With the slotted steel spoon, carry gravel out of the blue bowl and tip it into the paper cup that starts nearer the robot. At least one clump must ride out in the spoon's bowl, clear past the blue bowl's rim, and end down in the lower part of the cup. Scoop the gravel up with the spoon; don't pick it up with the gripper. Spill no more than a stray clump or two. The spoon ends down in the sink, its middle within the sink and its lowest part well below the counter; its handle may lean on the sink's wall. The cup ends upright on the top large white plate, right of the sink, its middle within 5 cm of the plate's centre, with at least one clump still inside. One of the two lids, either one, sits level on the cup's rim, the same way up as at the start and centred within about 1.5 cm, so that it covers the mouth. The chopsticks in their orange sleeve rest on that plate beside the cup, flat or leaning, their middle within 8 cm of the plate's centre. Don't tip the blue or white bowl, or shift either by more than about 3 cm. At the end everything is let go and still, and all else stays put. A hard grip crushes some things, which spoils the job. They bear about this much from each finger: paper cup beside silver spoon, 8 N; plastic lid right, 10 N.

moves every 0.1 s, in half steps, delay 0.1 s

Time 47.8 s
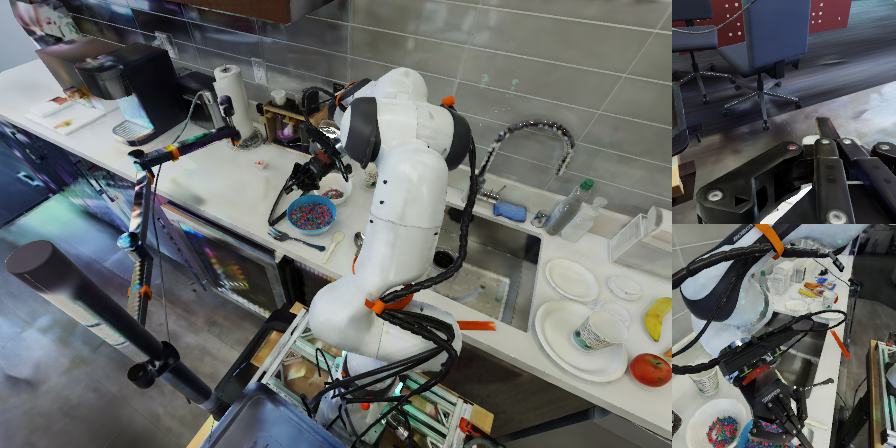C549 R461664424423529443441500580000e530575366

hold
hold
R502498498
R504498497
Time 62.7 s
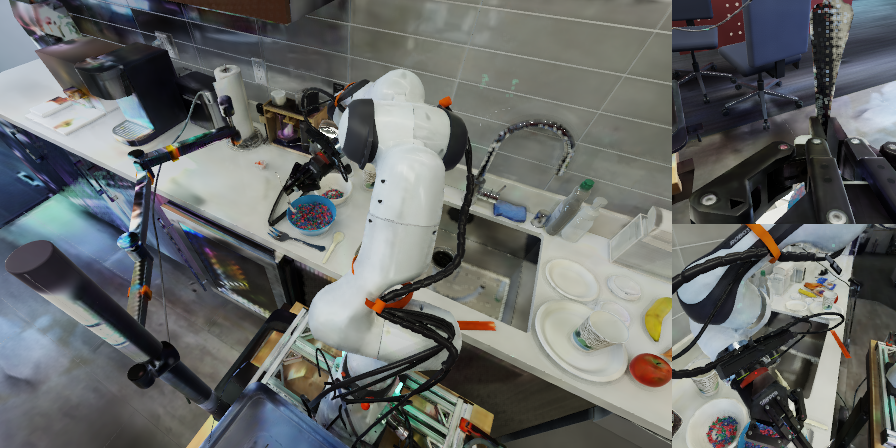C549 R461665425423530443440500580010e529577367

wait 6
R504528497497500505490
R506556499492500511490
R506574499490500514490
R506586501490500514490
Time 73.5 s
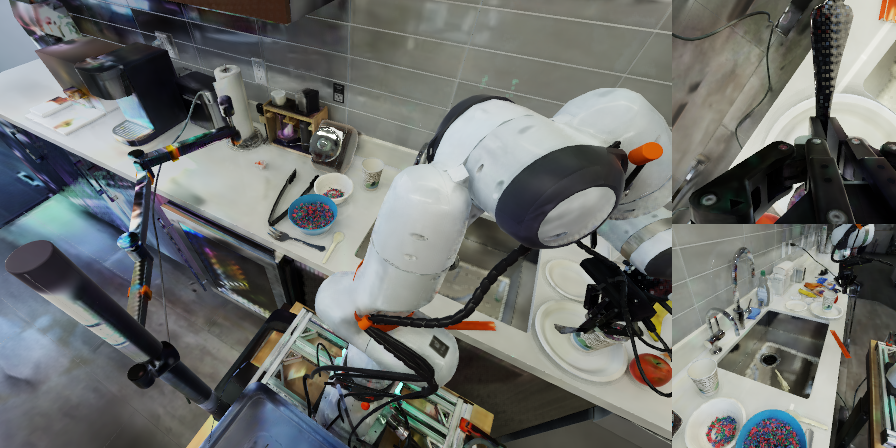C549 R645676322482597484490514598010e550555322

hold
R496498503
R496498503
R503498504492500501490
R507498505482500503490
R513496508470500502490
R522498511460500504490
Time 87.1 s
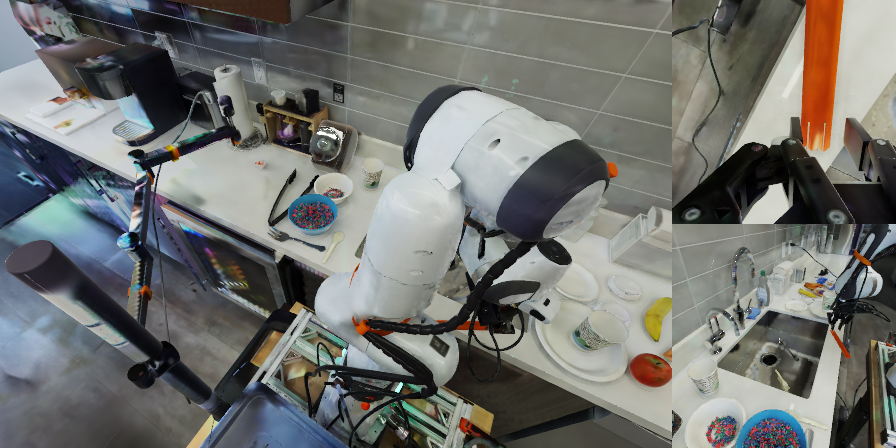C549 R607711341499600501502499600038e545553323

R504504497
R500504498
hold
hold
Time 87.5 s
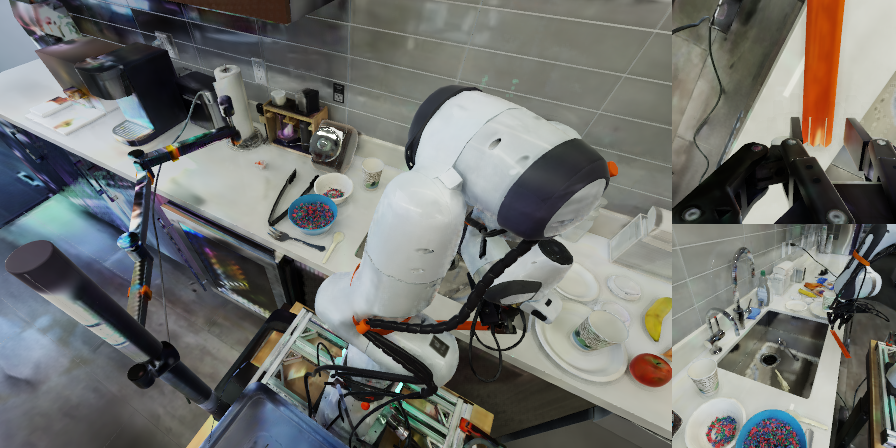C549 R608711341500600500502500600038e545553323

hold
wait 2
R494510503
R492518503
R492522501
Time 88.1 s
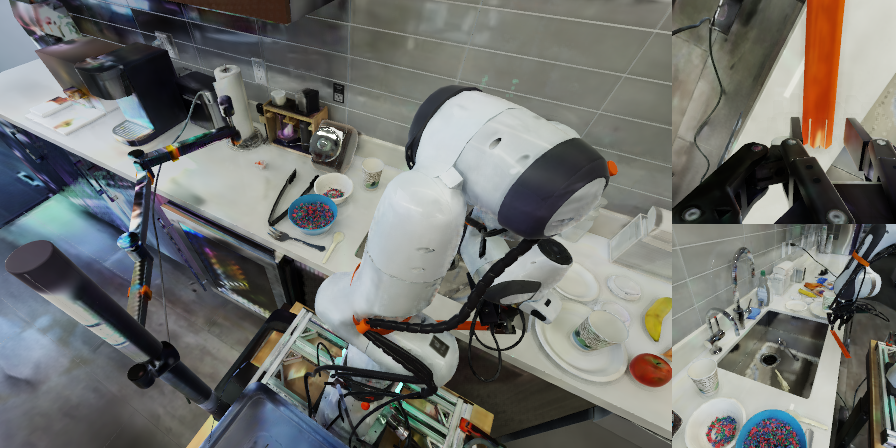C549 R608712342499600500503500600038e546554324

R493524497
R497524494
R501518494
R501514494
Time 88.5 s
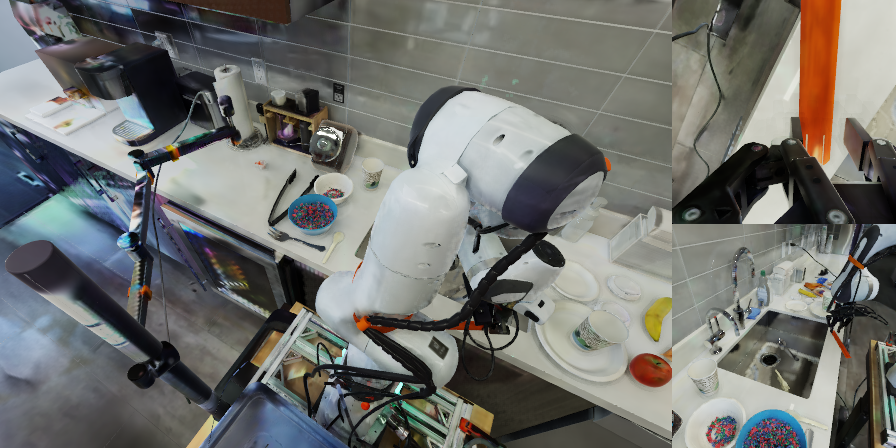C549 R606715342498600500504500600038e547555327

R503512493
R503510495
R505508495
R505506495
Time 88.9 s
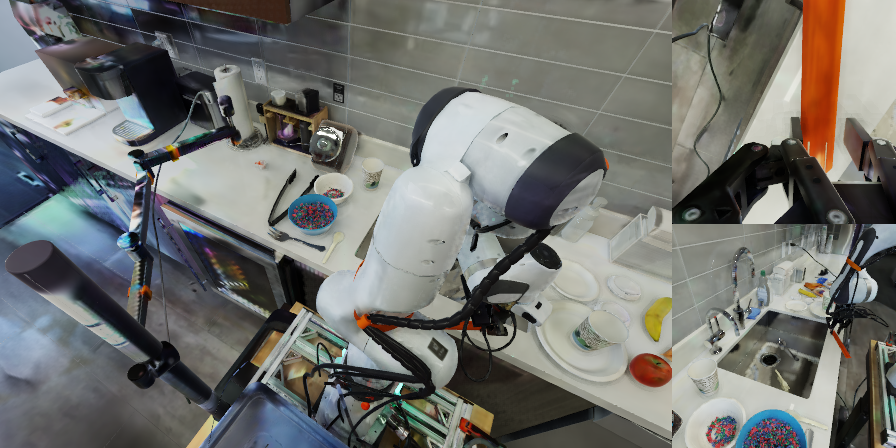C549 R605716342498600500504500600038e548556328

R505506495
R505506495
R505506495
R505504495
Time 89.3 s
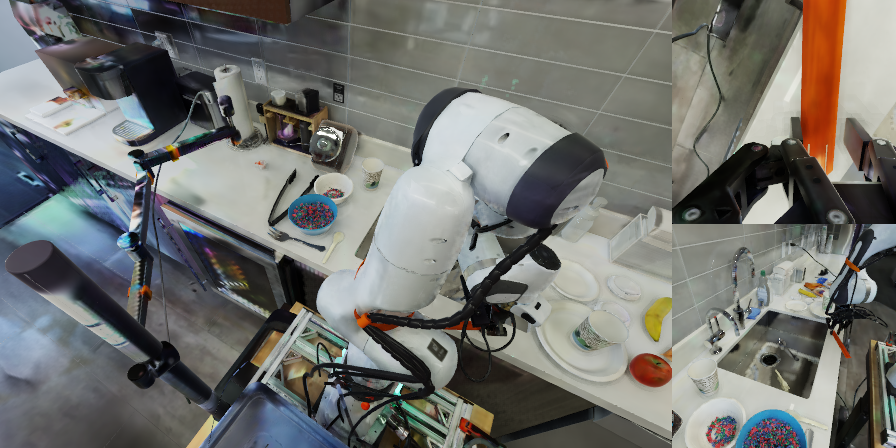C549 R605717342498600500503500600038e549556329

R507504495
R507504495
R505502495
R505502495
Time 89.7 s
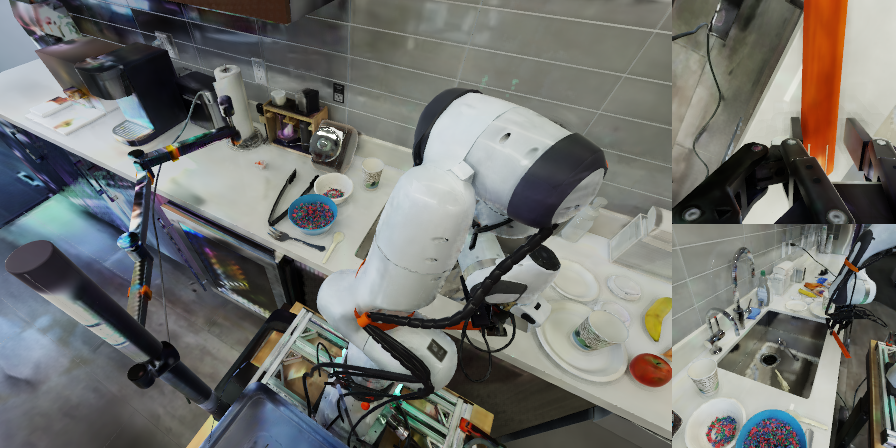C549 R606718342499600500503500600038e549556329

R503500495
R503500495
R501500496
hold
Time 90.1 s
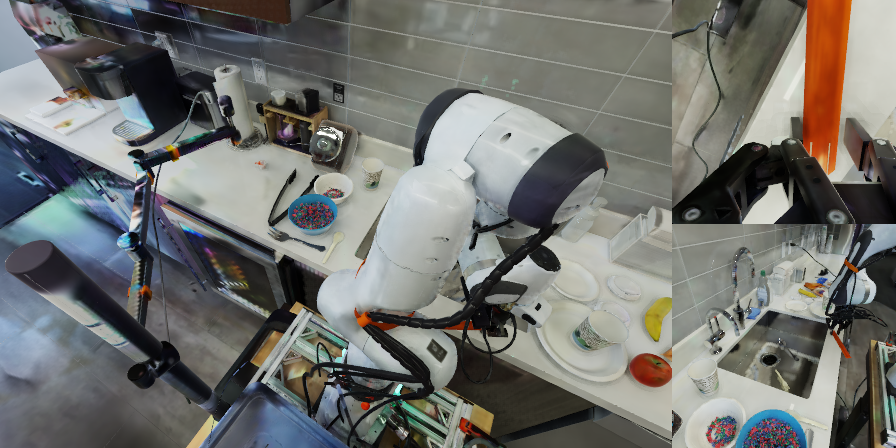C549 R606718342499600500502500600038e550557329

hold
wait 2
R498502500
R498504500
R498504500
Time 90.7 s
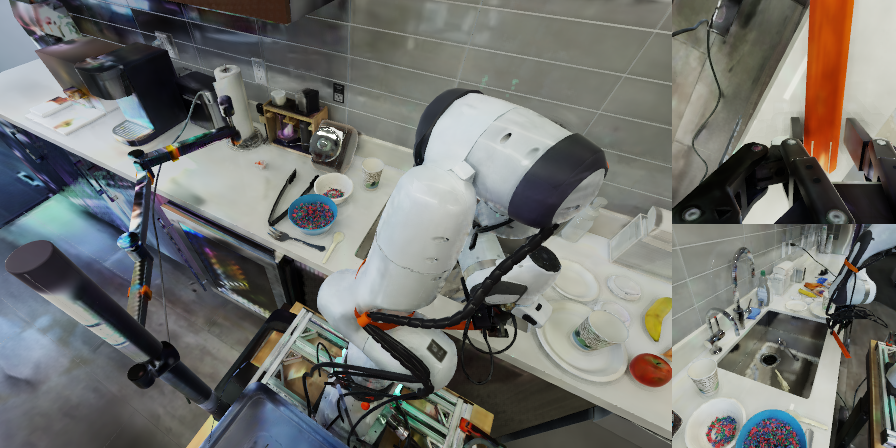C549 R606718342499600500502500600038e550557329

R498504500
R498504500
R498504500
R498504500
R498504500
R498504500
R498504500
R498504500
R498504500
R498504500
R498504500
R498504500
R498502500498498500462
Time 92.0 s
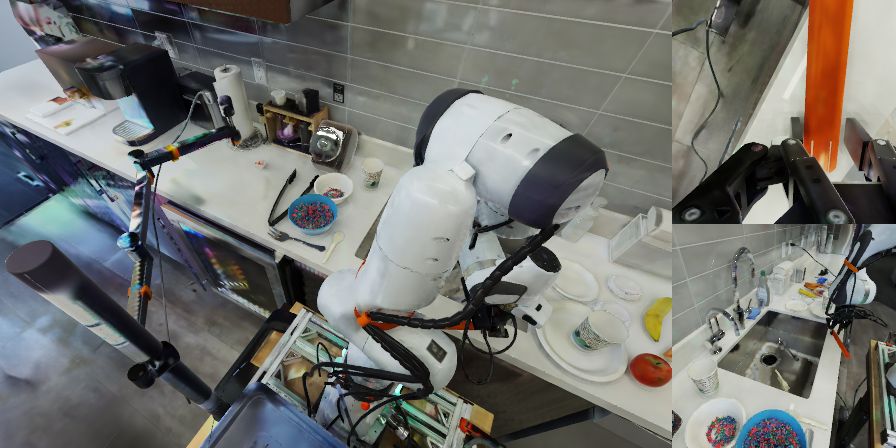C549 R606718342499600500502500600038e550557329

R498502500498498500462
R498500500498498500465
R494494499498498500474
R494480499498498500474
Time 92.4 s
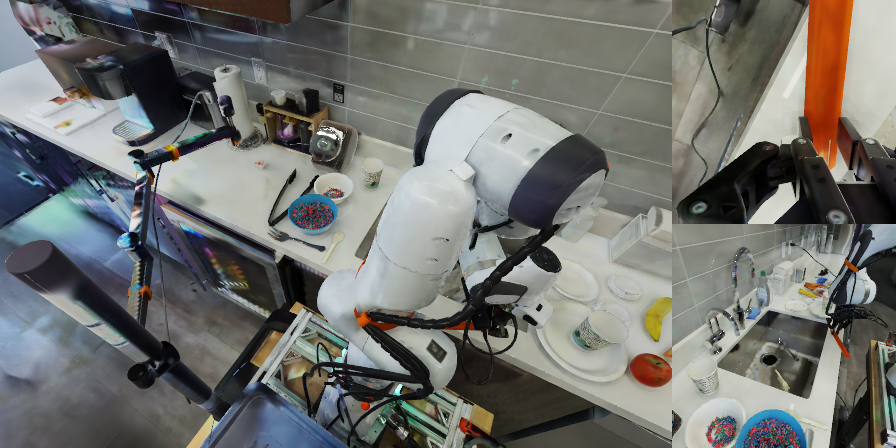C549 R607718341500600500502500600026e550556329

R494464499498498500474
R507436505
R512410516
R505420520505504503490
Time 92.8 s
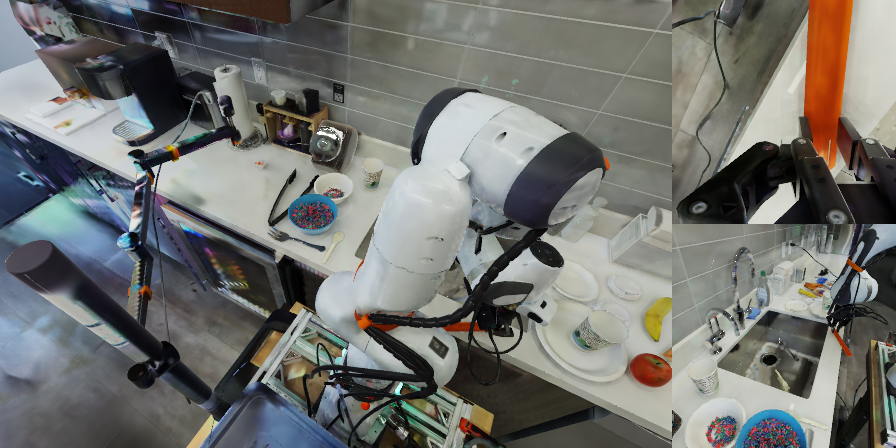C549 R609715340502600497499503600026e548555328

R495438519507506505490
R486462512507506505490
R481480507503504506490
R480488503501504506490
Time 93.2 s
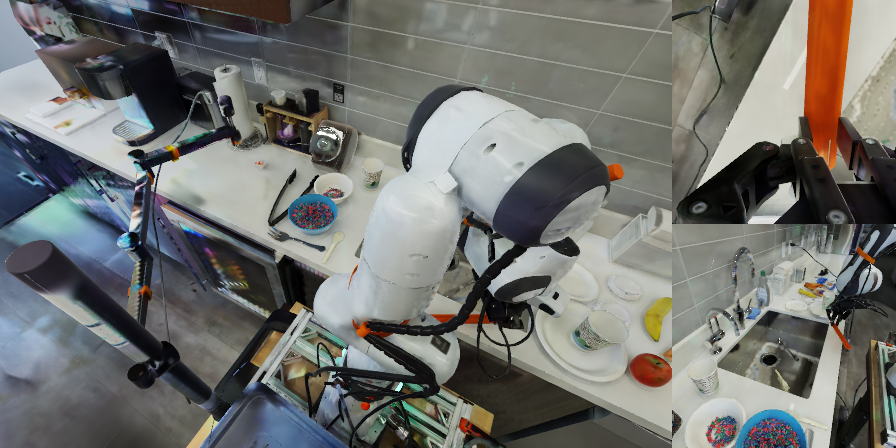C549 R612707343502600500500500600026e543552321

R478492501501504506490
R482490503
R488490502
R494492501
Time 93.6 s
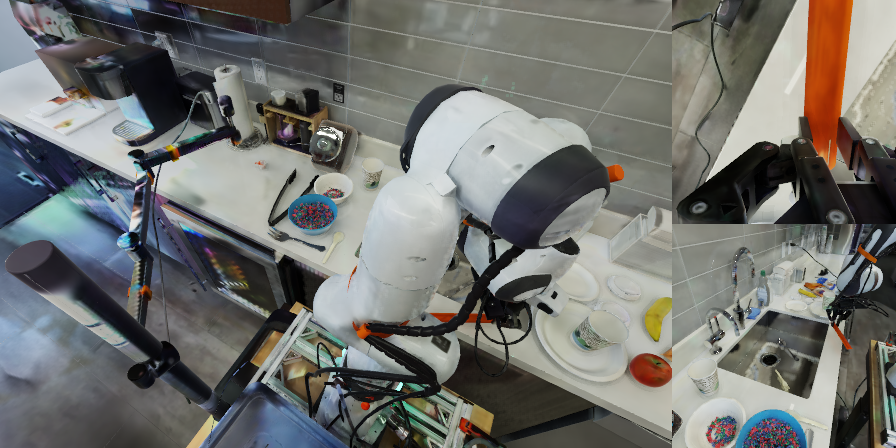C549 R610707343500600499501501600026e543552319

R498494500
hold
hold
hold
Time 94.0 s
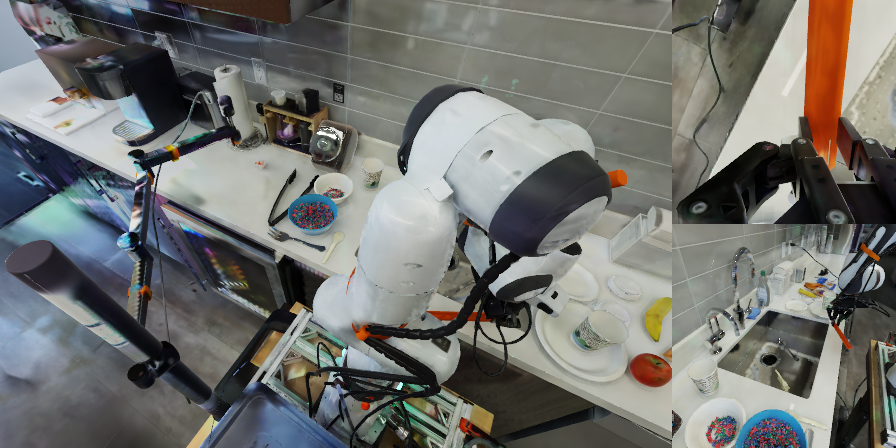C549 R609705343499600501502500600026e542551318

R502504500
R502504500
R502504500
R502504500
R502504500
R502504500
R534500509498494500490
R565494519498490500490
R612488534498484500490
R648484543498480500490
R669486548498478500490
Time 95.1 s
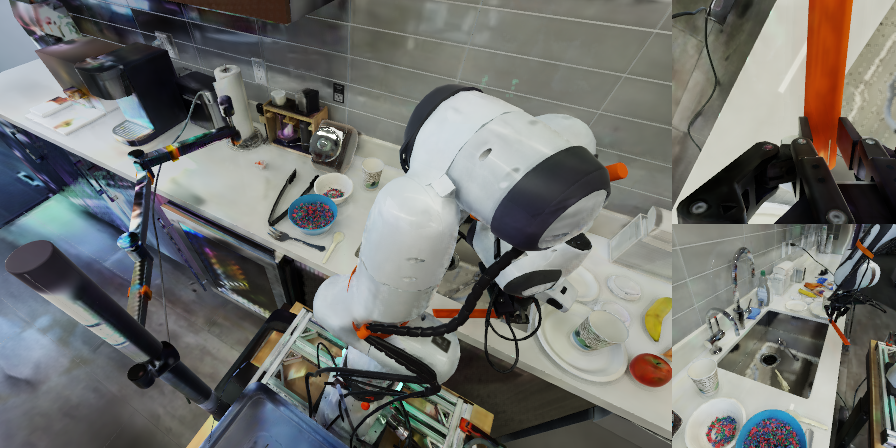C549 R617703346500600501498499600026e543552320

R679490549496476501490
R679498549496474501490
R681506549496472503490
R681516547496470503490
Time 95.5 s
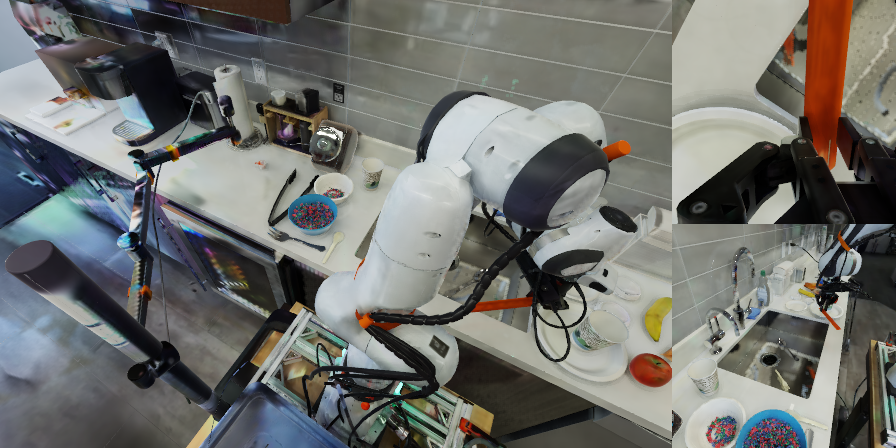C549 R640698352501600501488500599026e552558330

R684524546498468502490
R679536537499468504490
R674544529501468504490
R652554506501476504490
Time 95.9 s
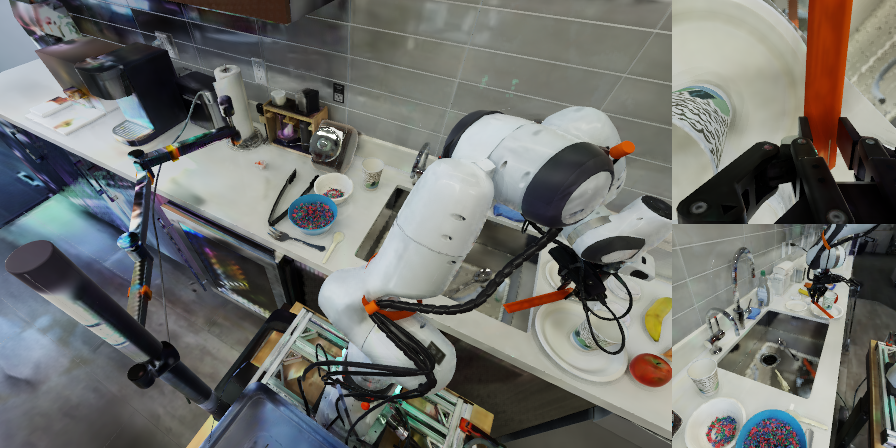C549 R664698357501600499474501597026e564568338

R632562487503482504490
R600566478503490504490
R577564477504492501490
R553552488504494501490
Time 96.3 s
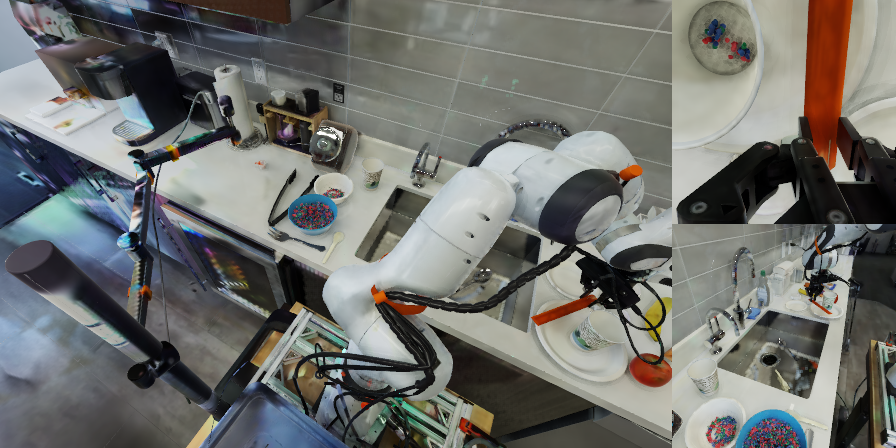C549 R680705353500600497467503594026e576581340

R534540499506494501490
R522524511506496501490
R516514514506496501490
R512508514506496501490
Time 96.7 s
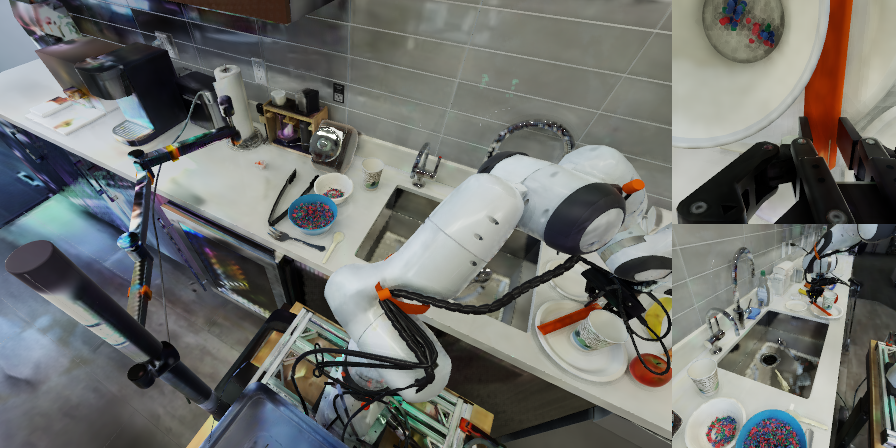C549 R684710351500600497467503594026e581586340

R510508515506496501490
R510508513506496501490
R508510511506496501490
R507510507
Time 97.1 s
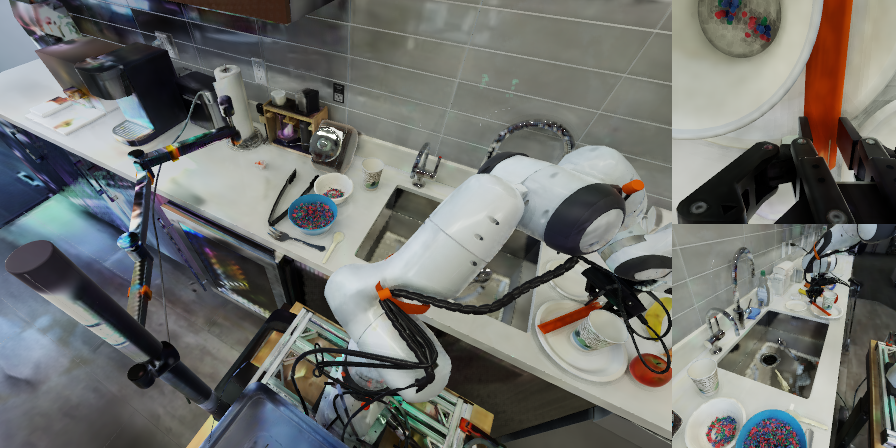C549 R685710351500600498466502594026e581586340

R507508503
R504504501
hold
hold
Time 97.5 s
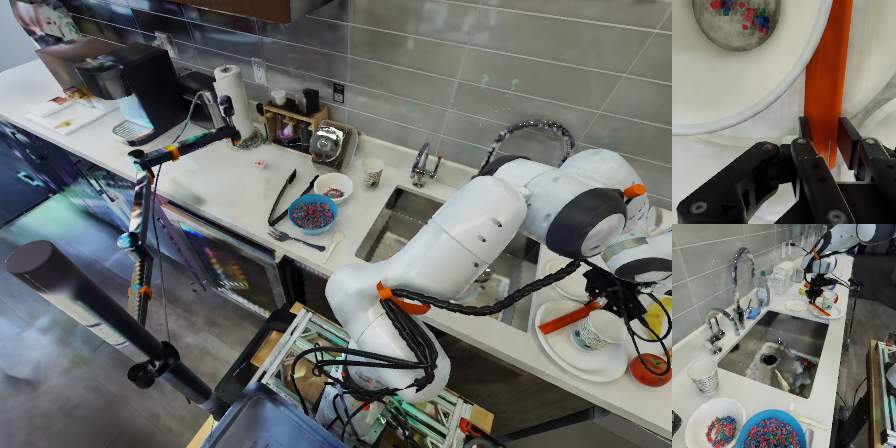C549 R686711352500600500465500594026e582588339

hold
hold
hold
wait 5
R498498498500502500540
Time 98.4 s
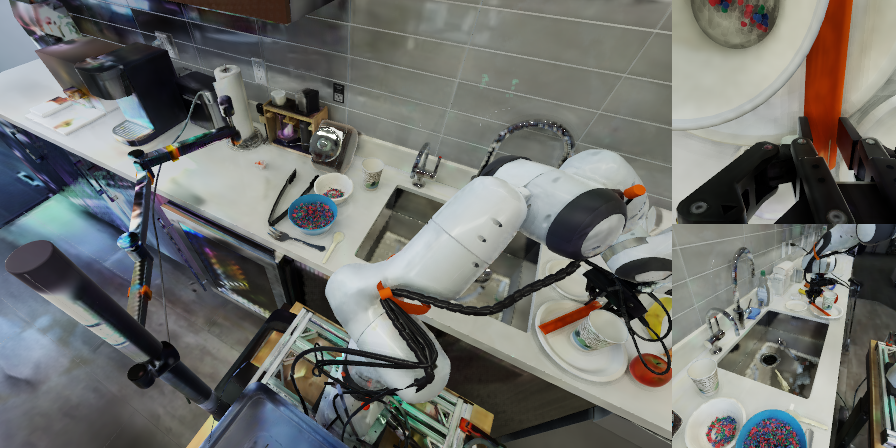C549 R686711353500600500465500593026e582588339

R498498498500502500540
R498498498500502500540
R498498498500502500540
R498498498500502500540
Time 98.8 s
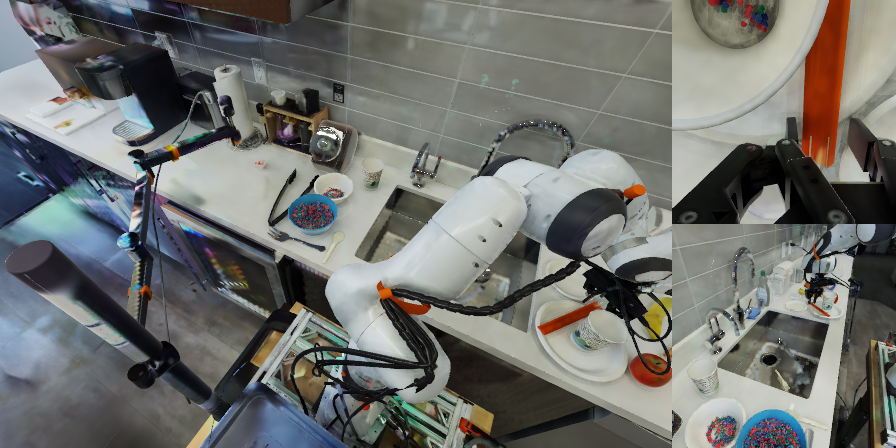C549 R686711353500600500465500594043e582588339

R498498498498502500536
R498498498498500500528
R498498498498500500519
R498498498498500500510
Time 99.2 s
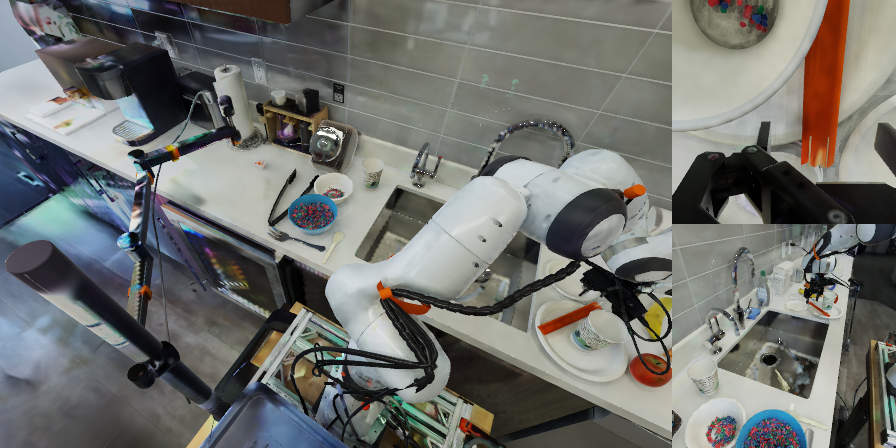C549 R686711353500600500465500594083e582588339

hold
hold
hold
hold
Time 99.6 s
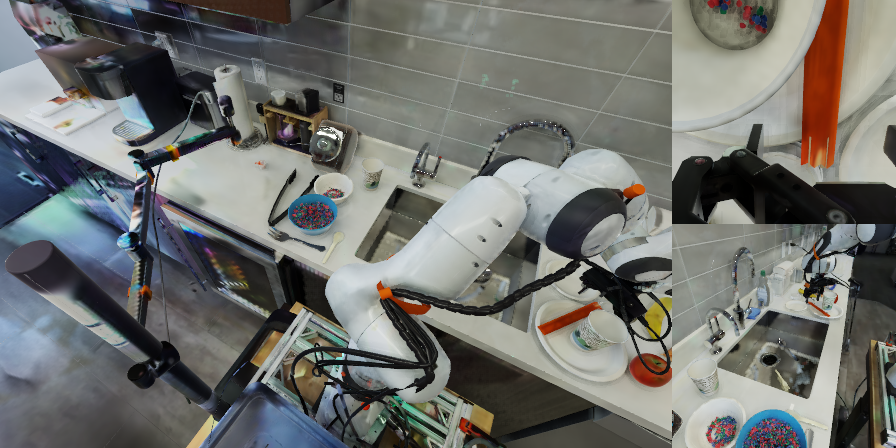C549 R686711353499600500465500594089e582588339

hold
hold
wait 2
R502478502
R505456507
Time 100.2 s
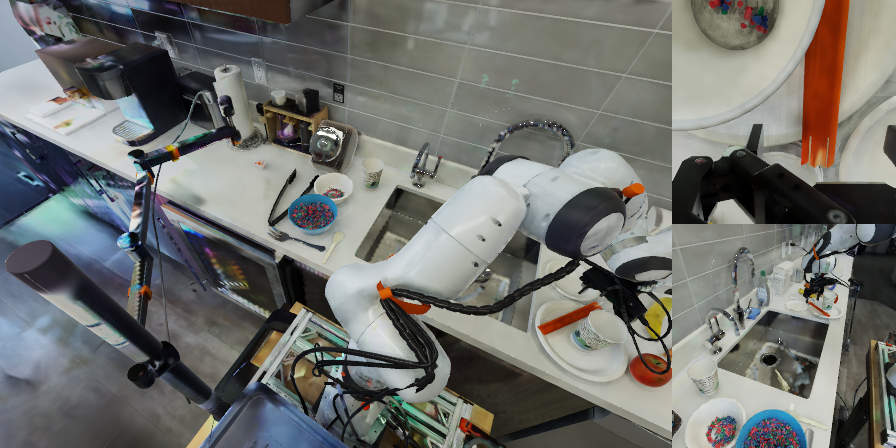C549 R686711352499600499465501594089e582587339

R527428518508506497500
R551406529513512492500
R595424529513510476500
R631452526511506462500
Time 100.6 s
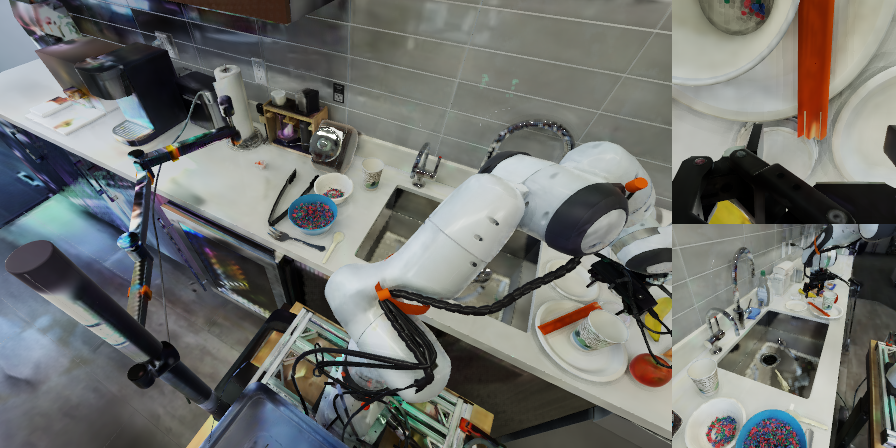C549 R690702354502600501467500595089e581585339

R648494533510502454500
R654528544509500450500
R644560572512498456500
R633578594517498461500
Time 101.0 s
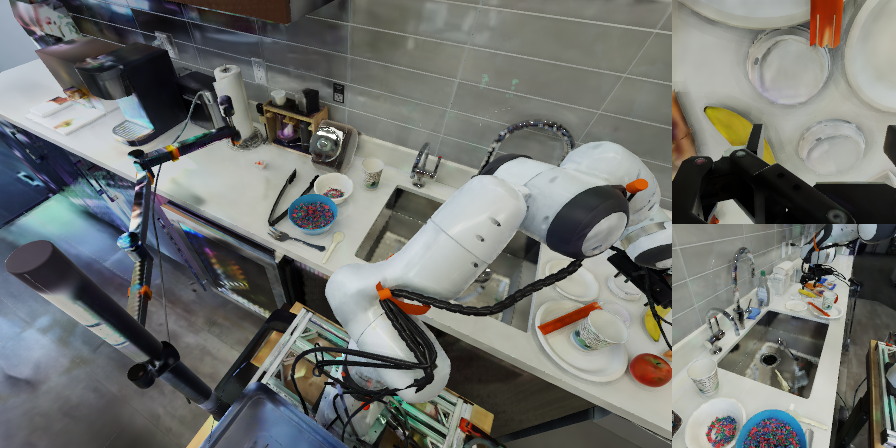C549 R705694357520598504469503595089e582586338

R612576591516498469500
R596564579517498475500
R574542550514498482500
R555524528510500486500
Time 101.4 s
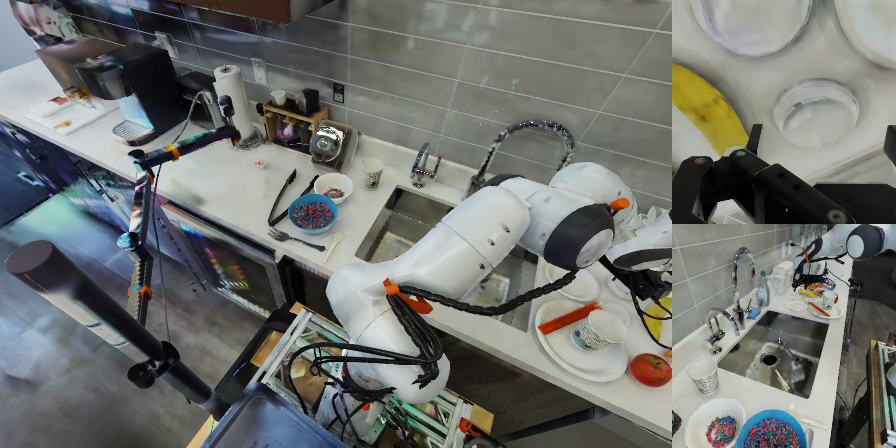C549 R718704370535593509468503595089e588600342

R542512514509500491500
R534506509507500493500
R527506508507500495500
R523510509507500495500
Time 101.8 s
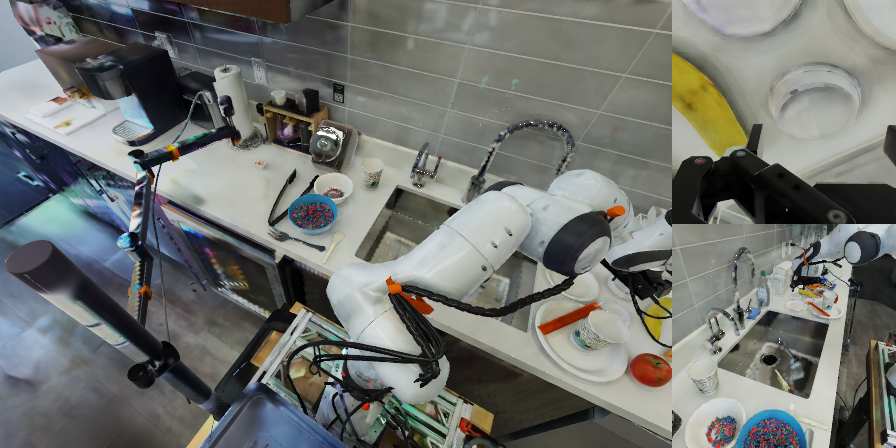C549 R721705371538592510468503595089e589604342

R519514507506500497500
R515512504
R509508505
R505502503
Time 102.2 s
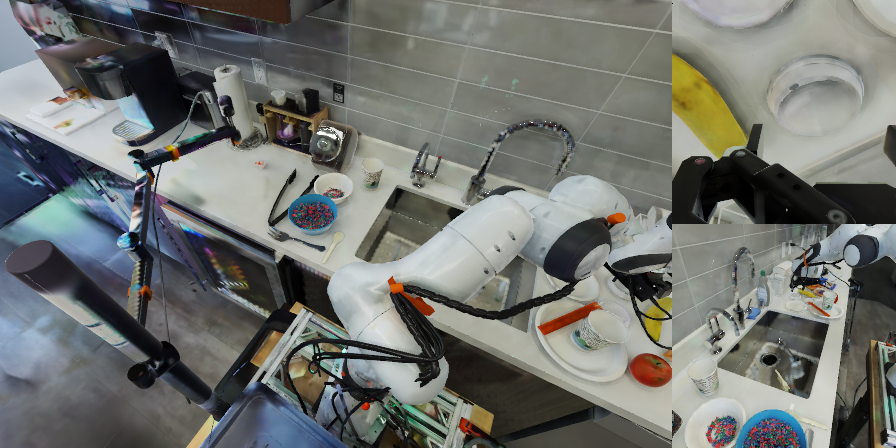C549 R724707372539591512469500595089e591607341

R501496504
R498494502
R496494499
R494498499
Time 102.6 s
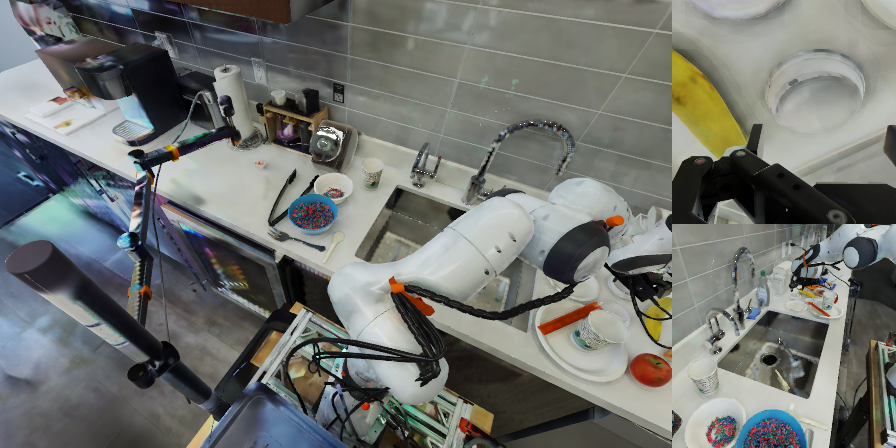C549 R725707373540591513468500595089e591609341

R493498497
R493498497
R493498497
R493498497
R493498497
R502518500
R510538501
R516550502
R525560504
R527554506
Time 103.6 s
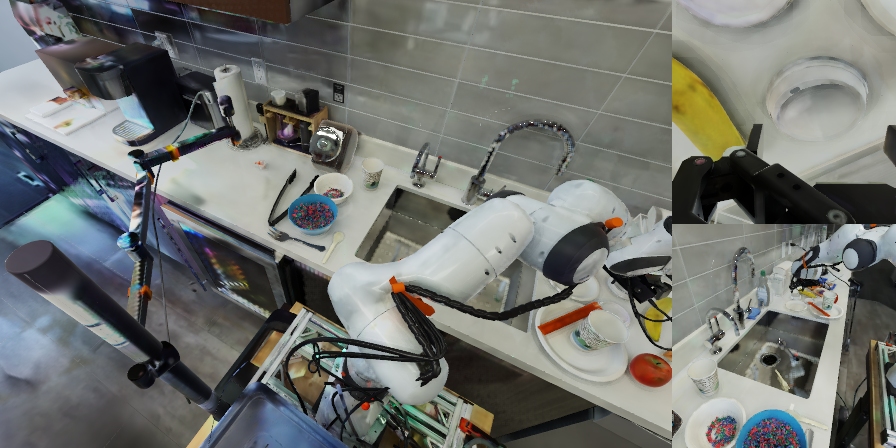C549 R725709372539591513468500595089e592610341

R525546508
R522536509
R518526512
R514518510
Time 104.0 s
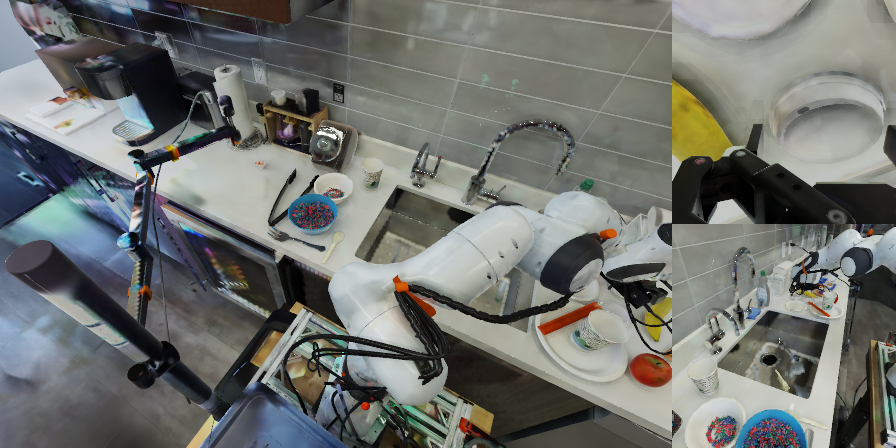C549 R726715372539591512468501595089e593616340

R512512510
R509508509
R509508509
R509508507
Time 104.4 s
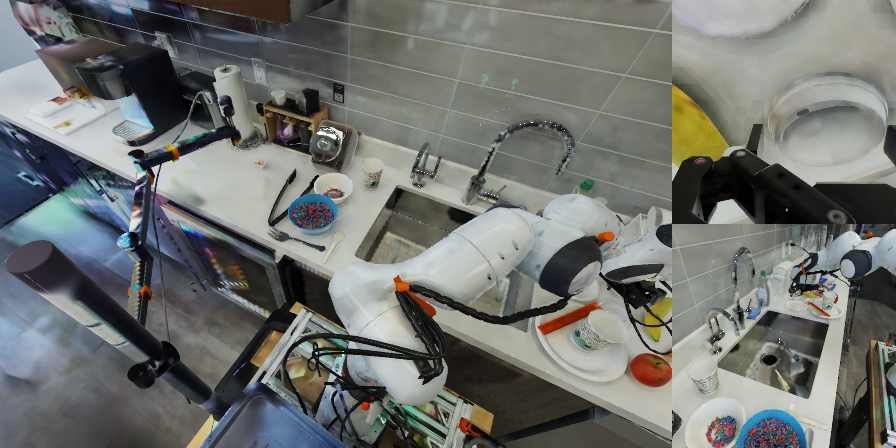C549 R727717372539591512467501594089e594619340

R509508507
R509508505
R507506503
R505504503
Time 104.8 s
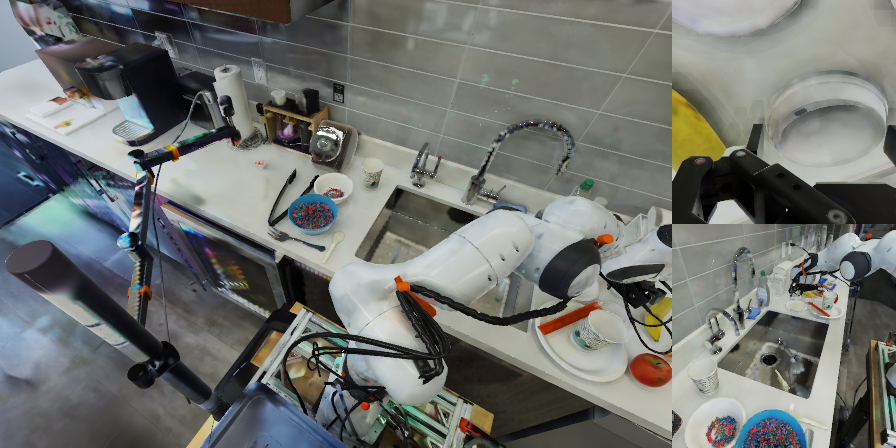C549 R728717373539591513468500595089e594620340

hold
hold
hold
R498496498
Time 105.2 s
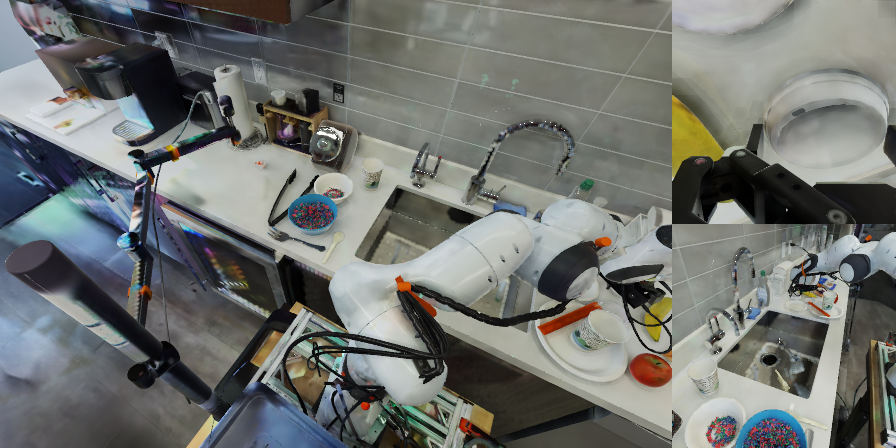C549 R728718374539591513469500595088e594622339

R497498496
R497498496
R497498496
R497498496
R498498498
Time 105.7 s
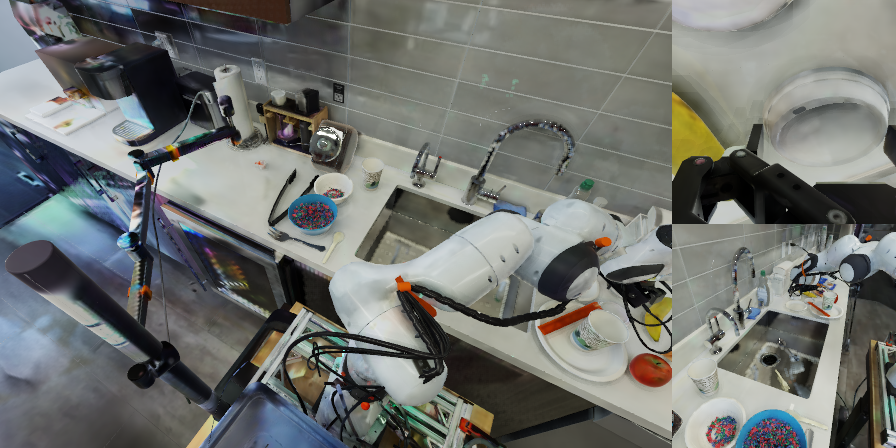C549 R728718374539591513468500595088e594622339

hold
R496498499500500500483
R498498498500500500483
R498498498500500500486
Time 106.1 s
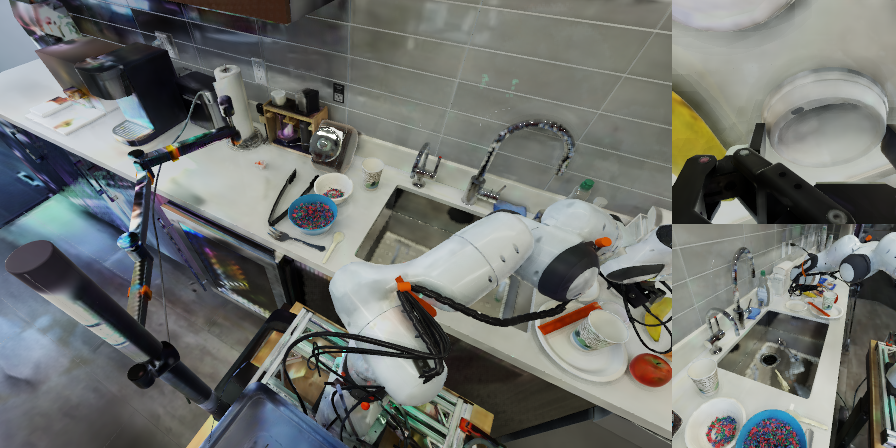C549 R728718373539591513468500595084e594622339

R496500499500500500489
R496500499500500500489
R496500499500500500489
hold
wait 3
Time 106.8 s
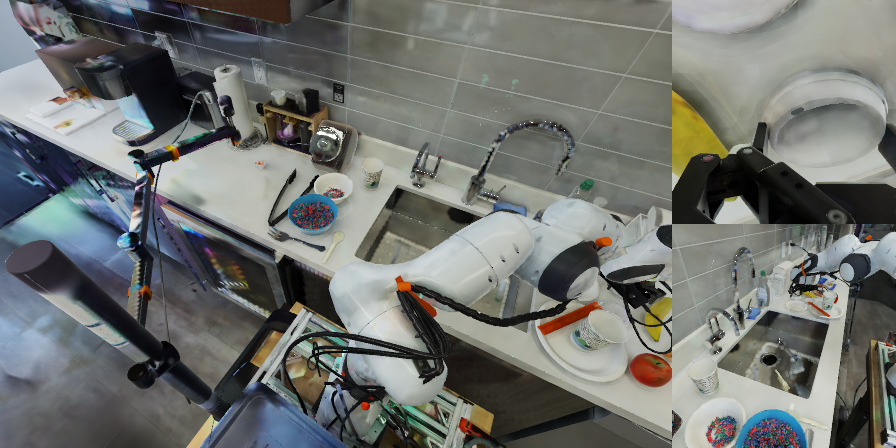C549 R728718373539591513469500595082e594621339

hold
hold
R502482502
R502464502
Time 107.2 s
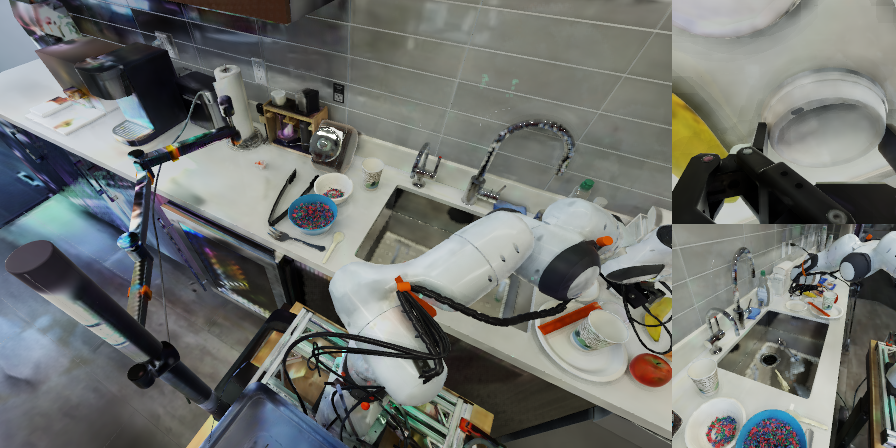C549 R728718373539591513469500595082e594621339

R493434493
R482408484500502500490
R454386462498504500490
R427372444498506500490
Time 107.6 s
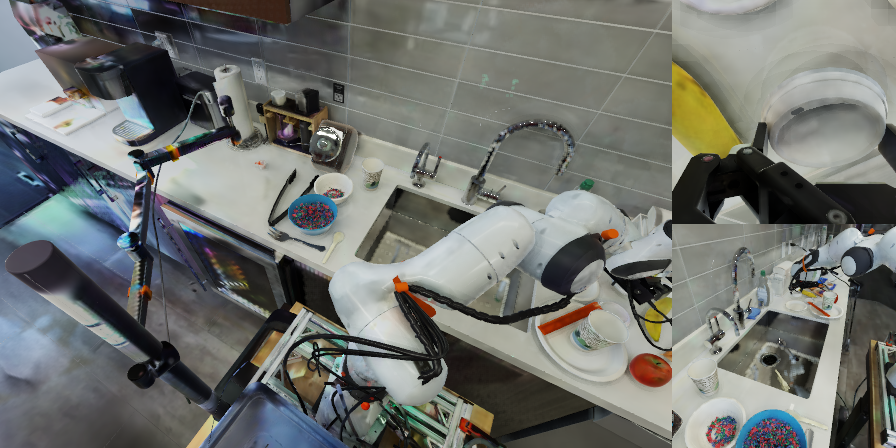C549 R728712373540591514469499595082e593616340

R405368429498508502490
R390370421499508504490
R379384414499508504490
R374398409498508502490
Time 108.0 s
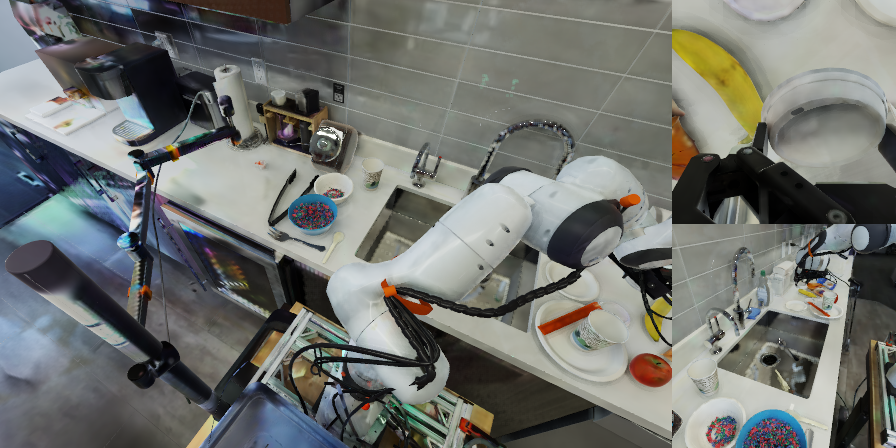C549 R719691365541590511473500596082e584592339

R367426406500508502490
R365446402500508502490
R364470398500508500490
R366484396500510500490
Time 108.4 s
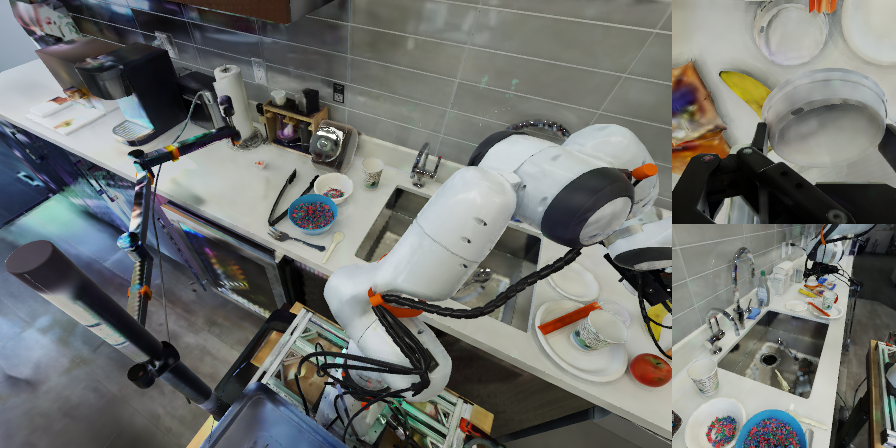C549 R701681353540591510477500597082e572573335

R368490396500510498490
R370492396500510498490
R394488412500508498490
R417484429502506498490
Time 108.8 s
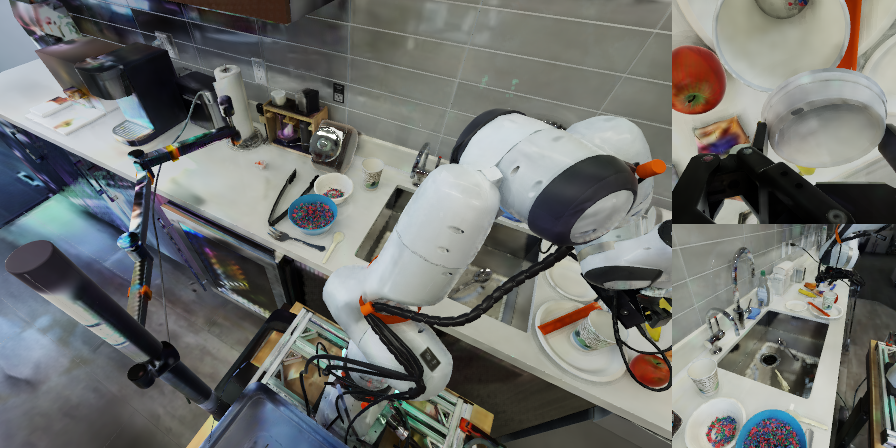C549 R681683339540591507481501598082e561562328

R457478456
R488476473
R512476484
R524478486499502494490
